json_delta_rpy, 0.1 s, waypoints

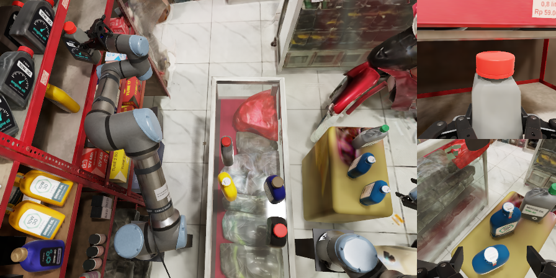R 256 -672 54, 49 41 -77, 64 -77 -1, 88. L 789 674 358, 26 96 -14, 97 -26 0, 59. Camera 20 2 1246, 34 11 -93, 5 -99 -10

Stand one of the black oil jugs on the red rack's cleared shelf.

{"right": {"position": {"x": -0.1, "y": 0.0, "z": -0.2}, "rotation": {"roll": 0.0, "pitch": -0.3, "yaw": 0.9}}, "left": {"position": {"x": 6.6, "y": 24.4, "z": -0.6}, "rotation": {"roll": -0.2, "pitch": -0.1, "yaw": 0.1}, "grip": 0.22}}
